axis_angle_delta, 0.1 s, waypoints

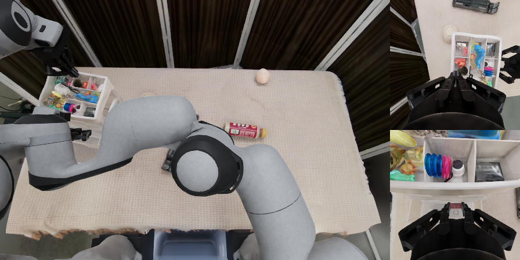R 422 382 123, 43 -12 -89, -20 -98 3, 30. L 588 379 255, 1 -13 -99, -98 19 -3, 1. Camera 141 -28 843, 37 -1 -93, -2 -100 0

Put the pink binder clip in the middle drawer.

right position: 0.2 0.7 -2.5; rotation: 0.96 -0.02 -0.27 2.1; gripper: 0.0
left position: -0.8 -0.2 -2.8; rotation: -0.28 0.75 -0.60 2.6; gripper: 0.0
